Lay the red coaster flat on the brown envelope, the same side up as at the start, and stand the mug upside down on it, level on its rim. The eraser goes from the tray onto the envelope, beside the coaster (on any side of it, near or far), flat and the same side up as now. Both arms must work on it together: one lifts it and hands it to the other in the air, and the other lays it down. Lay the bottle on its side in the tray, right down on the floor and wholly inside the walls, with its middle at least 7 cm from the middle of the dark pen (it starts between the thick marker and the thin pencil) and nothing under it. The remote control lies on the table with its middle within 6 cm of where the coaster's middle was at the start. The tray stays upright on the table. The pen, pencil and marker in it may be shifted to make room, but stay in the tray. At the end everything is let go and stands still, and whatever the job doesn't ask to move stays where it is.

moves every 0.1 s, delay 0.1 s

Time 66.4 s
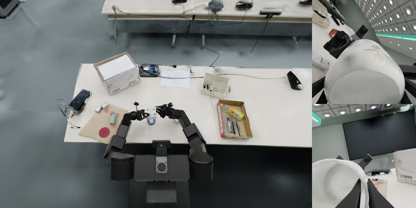C561 R500783404409460512504521598010e586789341 L494786393598483506489419443094e420796319

L498499501
L498499501
L498499501
L498499501
L498499501
R501500500500500500536 L498499501
R501500500500500500536 L498499501
R501501500499501500530
R501501500500501500510 L503502497
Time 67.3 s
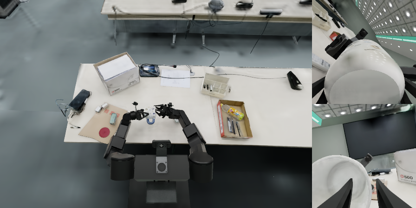C561 R500783404409460512503521598040e586789341 L493785394598482508490419442094e420796318

R500501498 L503502497
R500502499 L503502498
L503502498
R505502499 L496502499
R510505499 L490502499
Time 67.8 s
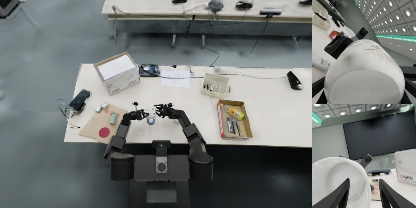C561 R500783404409459512503521598045e587789341 L493786393598483507490419442094e419796318

R523510498 L476503501
R535516499 L463507502
R544518501499502498500 L450511501498498508490
R545517503498502498500 L443512499497496514490
R546512504498502498500 L436511490498496523490
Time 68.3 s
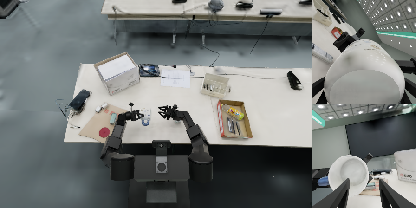C561 R511786401410458509501519598045e593789338 L481788392599489505493418443094e412791316

R547509505498503498500e531484499 L434508483499496530490
R545507506499503498500e530482500 L434505479499497534490
R539508503499500495500 L435502479499497534490
R526500507 L437502479499498533490e453439477
R518499507 L438503478499498533490e460437479
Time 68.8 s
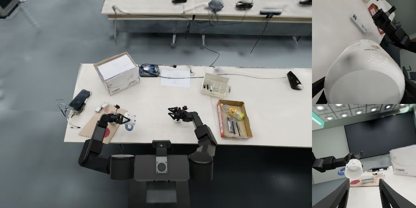C561 R530789400410459511502522598045e604784336 L449795384590542511541425448094e387771304

R511501505 L435507477497499535490
R509502505e510486506 L438507477497498533490
R507501505e511485508 L439508478497498533490
R505501503501500497500 L439507477496498533490
R504497504 L440508480497498532490
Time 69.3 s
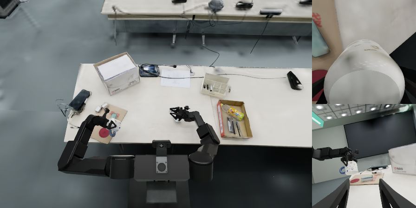C561 R533790401409459512503522597045e607780338 L416800374549586511579461453094e374745295

R502498503 L444509480497498530490e492459491
R502497504e505490506 L453514483496498526490e496473496
R502498503e506488507 L460517487496498523490
R502501500 L482523501499498511490
R502501499 L500530507
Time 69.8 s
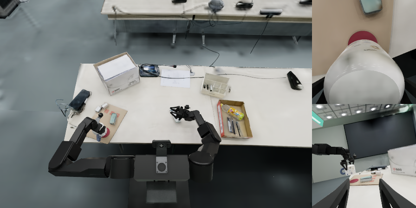C561 R533789402409460512503521598045e608777340 L392806368504600508590500456094e371733292

L505528509
L501518509
Re504493504 L493501509
Re503493503 L490495509502498502490
L494496506
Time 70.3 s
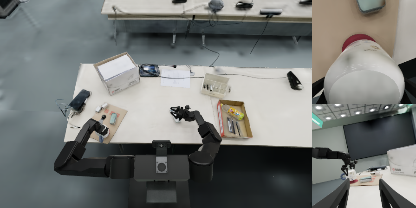C561 R534790401409459512504522598045e609777340 L395816369505600506590498456094e373741294

R500497502 L494496505
R499498502 L494496505
R499499502 L494496505
L495497505
L496498503
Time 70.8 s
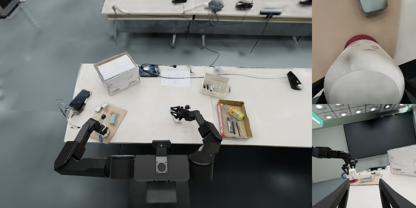C561 R534789402409460512503521598045e609775341 L394816370504600507590499456094e373741295

L498499501
hold
hold
hold
L500504501
L501509502
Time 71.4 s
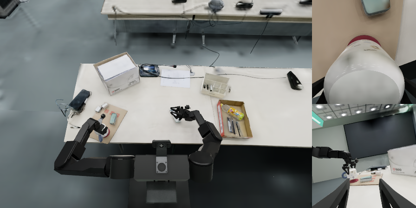C561 R534789402409460512503521598045e609775341 L393815370503600508590500457094e373741295

L502515504499500499490
L506520505
L505517504
L504512502
L502506501
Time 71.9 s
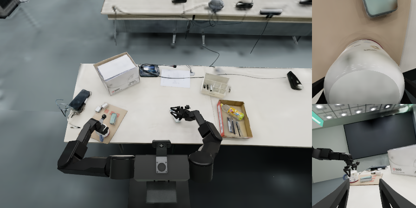C561 R534789402409460512503521598045e609775341 L393821372504600507590500457094e374746297

L502502502
L503501501
L503501501
L503502501
L503502500
L502502500
hold
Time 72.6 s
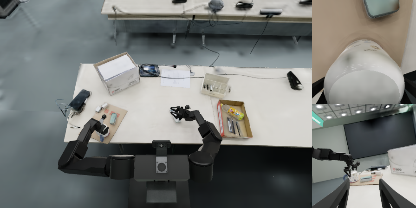C561 R534789402409460512503521598045e609775341 L393822372504600507590500457094e375747297

hold
L501501500
L500502500
L500502500500500499514
L500502500500500499507
L500501500500499499506
L500502498
